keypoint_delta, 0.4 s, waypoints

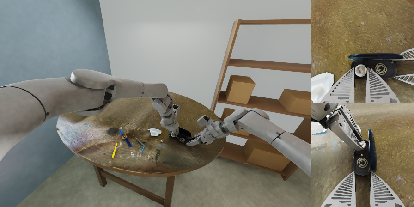R 222 591 556, -49 80 35, 59 0 81, 41. L 124 577 612, 25 91 34, 80 0 -60, 32. Base. Camera 609, 1 50 87, 100 -1 0

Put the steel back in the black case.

R500500500503500505497500495 L502503501492499505508500493 B500500500
